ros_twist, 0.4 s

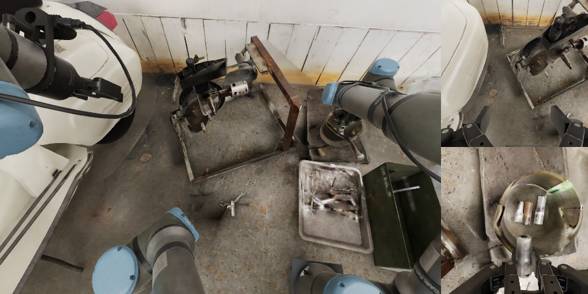R 671 -481 196, 3 -7 -100, -14 -99 6, 24. L 372 340 617, 49 2 -87, 0 -100 -2, 88. Camera 73 0 939, 49 10 -87, 11 -99 -5

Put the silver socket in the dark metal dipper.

right_twist: {linear: {x: 0.085, y: -0.110, z: -0.026}, angular: {x: 0.00, y: -0.03, z: -0.25}}
right_gripper: {position: 0.000}
left_twist: {linear: {x: 0.000, y: 0.000, z: 0.000}, angular: {x: 0.00, y: 0.00, z: 0.00}}
left_gripper: {position: 0.088}
